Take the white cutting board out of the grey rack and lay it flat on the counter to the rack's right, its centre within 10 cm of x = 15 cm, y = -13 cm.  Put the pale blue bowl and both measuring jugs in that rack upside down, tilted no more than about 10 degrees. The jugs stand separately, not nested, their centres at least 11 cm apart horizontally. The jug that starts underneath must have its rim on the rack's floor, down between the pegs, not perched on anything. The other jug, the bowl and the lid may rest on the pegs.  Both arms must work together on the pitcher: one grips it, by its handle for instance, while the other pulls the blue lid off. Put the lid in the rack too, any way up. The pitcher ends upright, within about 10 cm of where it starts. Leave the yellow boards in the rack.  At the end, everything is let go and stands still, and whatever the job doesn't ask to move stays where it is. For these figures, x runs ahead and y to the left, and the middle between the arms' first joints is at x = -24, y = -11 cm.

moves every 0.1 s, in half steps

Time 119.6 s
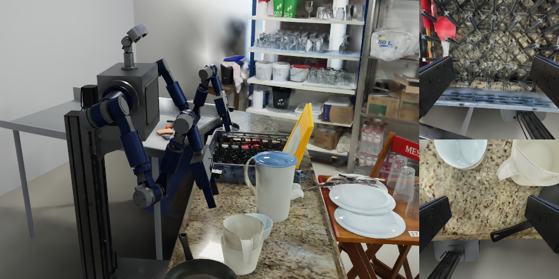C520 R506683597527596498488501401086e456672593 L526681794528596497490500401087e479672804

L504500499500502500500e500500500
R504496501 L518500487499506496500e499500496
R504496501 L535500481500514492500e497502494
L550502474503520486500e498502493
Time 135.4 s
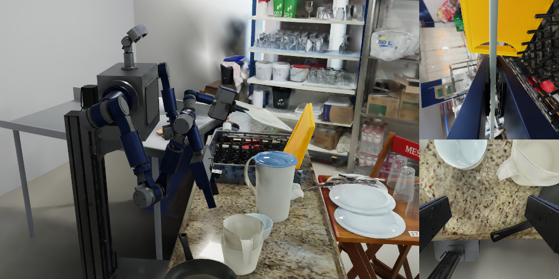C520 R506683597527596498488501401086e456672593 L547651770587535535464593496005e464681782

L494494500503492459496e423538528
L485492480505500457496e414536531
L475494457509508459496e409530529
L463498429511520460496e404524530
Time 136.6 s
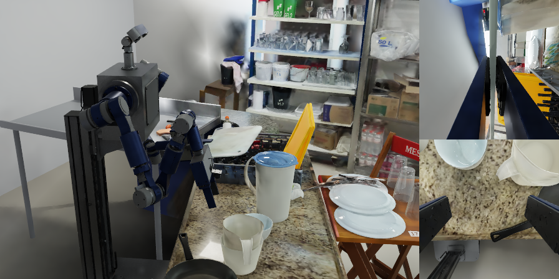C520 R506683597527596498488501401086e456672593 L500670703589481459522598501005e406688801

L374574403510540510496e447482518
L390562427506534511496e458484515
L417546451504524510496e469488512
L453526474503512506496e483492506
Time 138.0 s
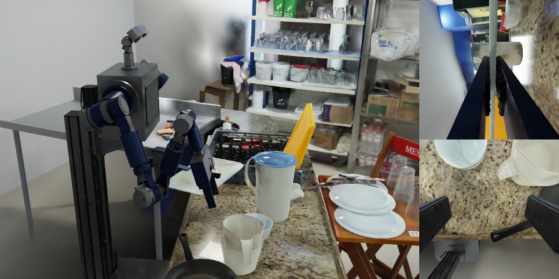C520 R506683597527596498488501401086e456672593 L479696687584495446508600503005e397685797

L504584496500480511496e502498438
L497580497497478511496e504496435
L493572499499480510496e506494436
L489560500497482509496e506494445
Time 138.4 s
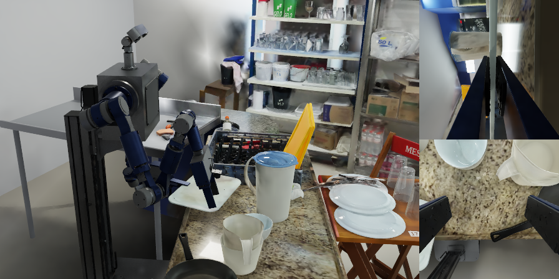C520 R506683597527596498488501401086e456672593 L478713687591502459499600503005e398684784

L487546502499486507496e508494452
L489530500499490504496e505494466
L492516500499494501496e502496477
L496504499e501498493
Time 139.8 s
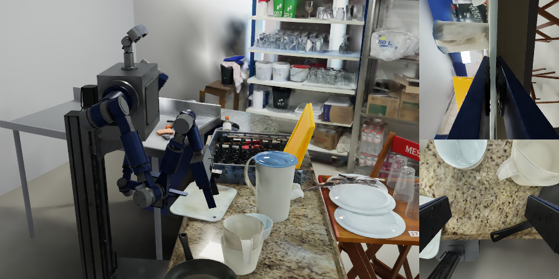C520 R506683597527596498488501401086e456672593 L476724688595504469496600502014e403683772

L501498499500500500531
L500500500500500500513
hold
hold
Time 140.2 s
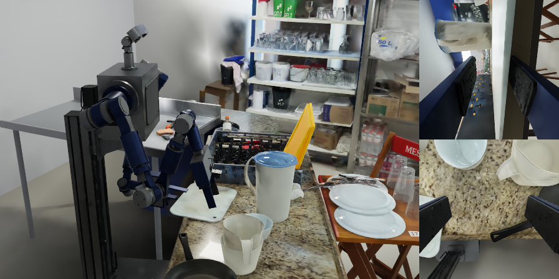C520 R506683597527596498488501401086e456672593 L477723688595504469497600501035e403683771

hold
L499514501502500507540
L496526501503500511540
L494528500504500513528
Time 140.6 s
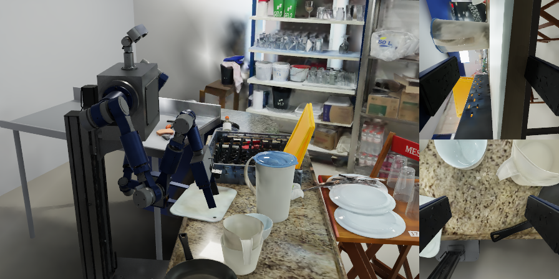C520 R506683597527596498488501401086e456672593 L477725687595508469493600502079e402683772

L496530501504500513512
L494530503504500513500
L496520501503500508500
L507514496
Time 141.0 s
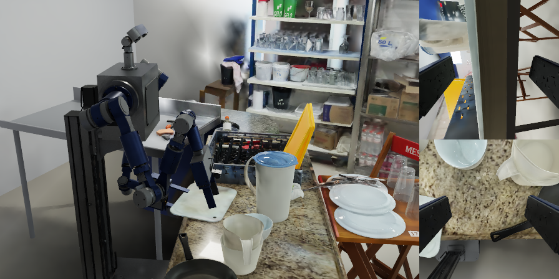C520 R506683597527596498488501401086e456672593 L476730688594515470486599504086e401682772

L520514494
L511510497
L508510497
L508520497
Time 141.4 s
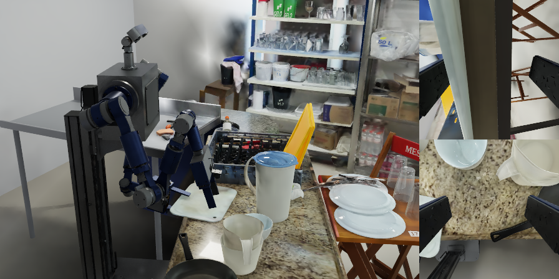C520 R506683597527596498488501401086e456672593 L478734687594517469484599505086e404683770

L507520498
L504516499
L513512496
L524506492
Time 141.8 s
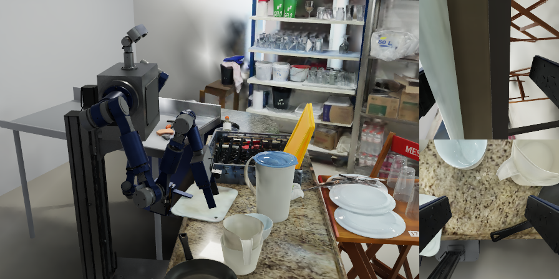C520 R506683597527596498488501401086e456672593 L481736686594515470485599504087e409683767

L527506492
L527504492
L527506492
L515506495
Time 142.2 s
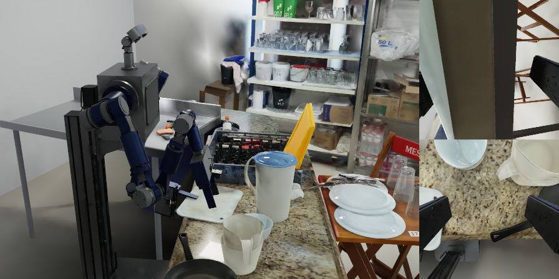C520 R506683597527596498488501401086e456672593 L487736684594515470486599504087e413683764

L515504495
L521506493
L524506492
L523504494
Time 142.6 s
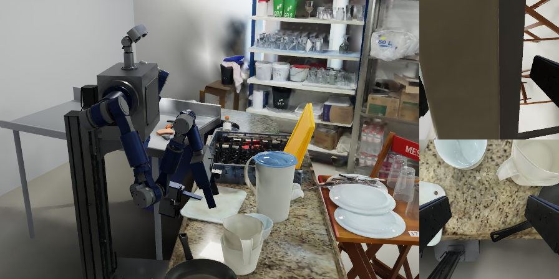C520 R506683597527596498488501401086e456672593 L492736683594514470486599504088e417683762

L518506495
L515506495
L515506495
L513506496
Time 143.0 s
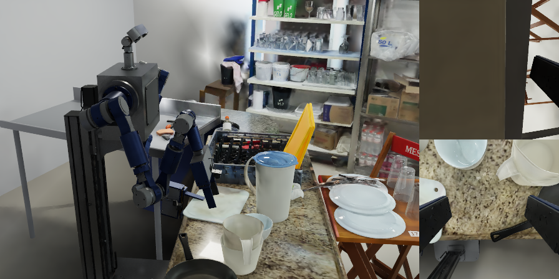C520 R506683597527596498488501401086e456672593 L494737682594514470487599504088e419682761

L504494499
L500486500
L496482501
L493476502
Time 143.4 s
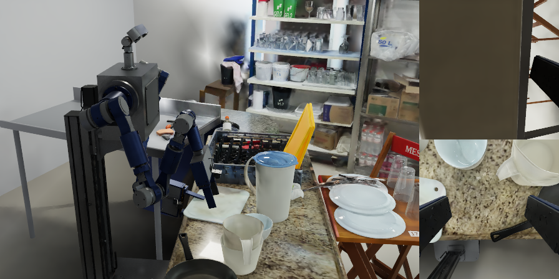C520 R506683597527596498488501401086e456672593 L494736682594517470483598505088e415683764

L492480503
L494492503
hold
hold
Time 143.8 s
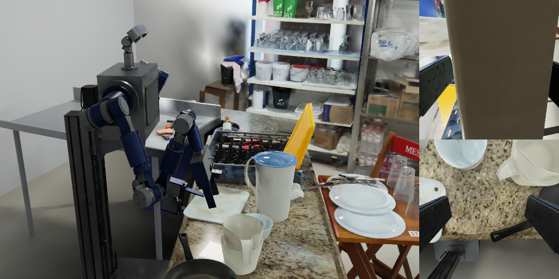C520 R506683597527596498488501401086e456672593 L494732682594516470484599505088e410683767

hold
L454504516e471498513
L366502544e419492541
L347498547e409488546
L423496523e454492522
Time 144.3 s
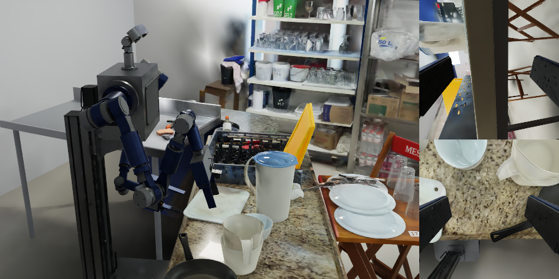C520 R506683597527596498488501401086e456672593 L471733689594517469484599506088e399682773

L483500506
hold
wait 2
R501500496501504501500e500498497
R505502486504514504500e504494490
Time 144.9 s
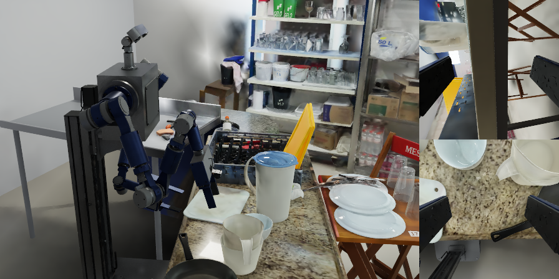C520 R506683597526596498486502401086e456672592 L470732690594517469484599505088e398682773

R511504472510526507500e507488481
R516504457516536510500e509482473
R517502447517546511500e511476466
R516502440519554515500e512472462
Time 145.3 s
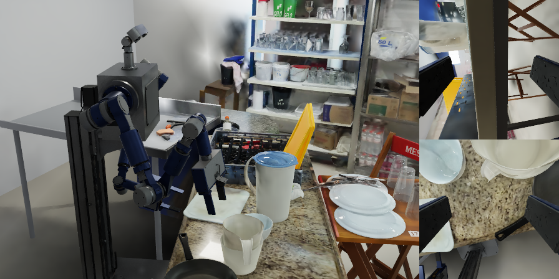C520 R509684587518598502455510411087e458668587 L470732690594517469484599505088e398682773

R517500436522560515500e513468457
R516498435522564515500e510466457
R510498435523564517500e510464457
R509496439522562515500e508464460
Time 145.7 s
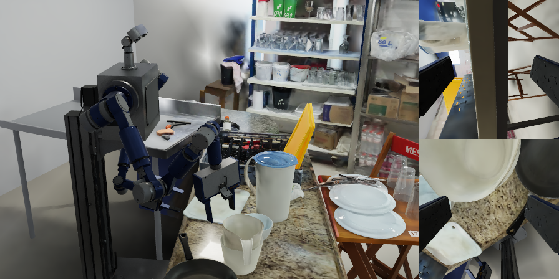C520 R512684575510599511421515440087e460661579 L470732690594517469484599505088e398682773

R506494445522558515500e508466463
R505492452517550514500e505468466
R503494462514542511500e502472472
R501494473511532508500e501480482
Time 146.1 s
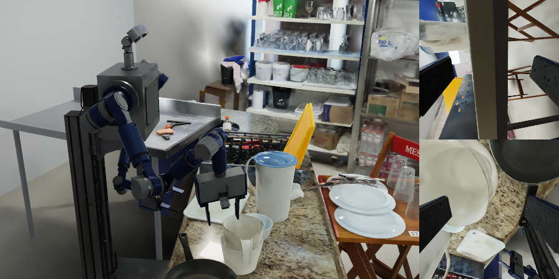C520 R513683564506597522403510480087e461654571 L470732690594517470484599505088e398682773

R498496484509518505500e501488490
R500498494503506503500e501494496
hold
hold
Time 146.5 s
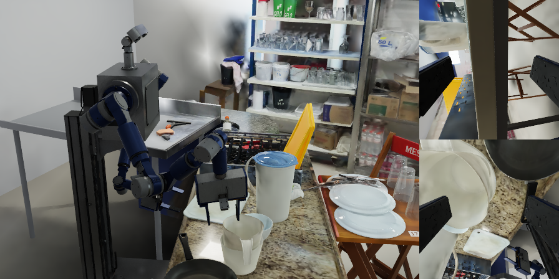C520 R513682563506597524401509486087e461653570 L470732690594517470484599505088e398682773

hold
hold
R501512501500502500460
R503522506500502500460
R502526507500502500466
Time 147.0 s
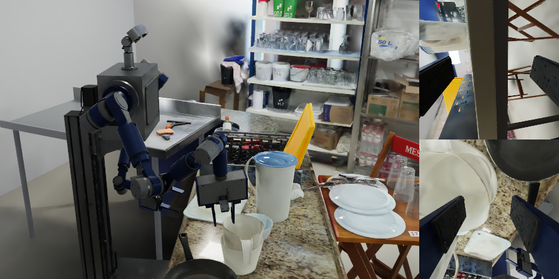C520 R513685563506597524401510487045e461654571 L470732690594517470484599505088e398682773

R502528507500504500479
R502528507500504500492
R502528507
R502526507
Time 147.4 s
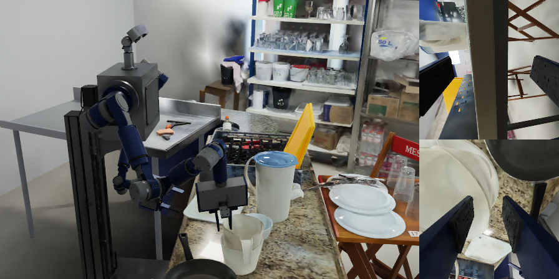C520 R514690564507597523401510489032e459658573 L470732690594517470484599505088e398682773

R502524507500502500500
R502518507
R500508503500502500469
R500502500500502500469
